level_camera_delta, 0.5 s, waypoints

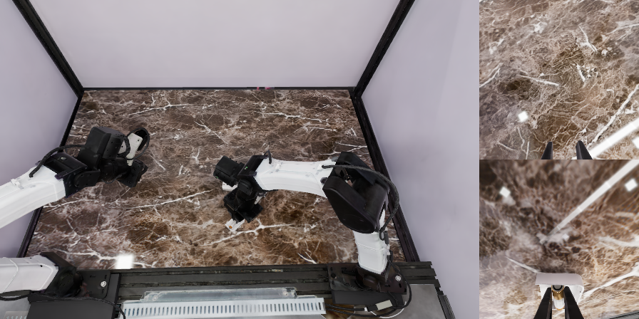R 12 819 292, -18 97 -19, 72 0 -69, 9. L -268 702 401, 27 81 51, 88 0 -47, 21. Camera 838, 2 85 53, 100 -2 0

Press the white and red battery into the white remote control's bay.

R500486500500500500491 L500500500500500500499
